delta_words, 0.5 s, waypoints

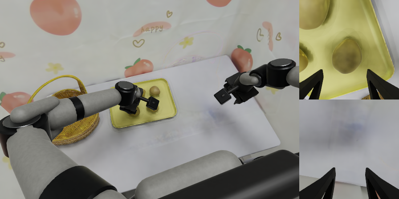R 324 664 361, 0 100 1, -49 -1 87, 43. L -78 757 369, -7 100 4, -29 2 -96, 61. Camera 822, 0 88 47, 100 0 0

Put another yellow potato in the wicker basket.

R left 3 near 1 tipaway 0 open 2 L right 3 down 40 near 5 cw 2 tipright 1 open 2
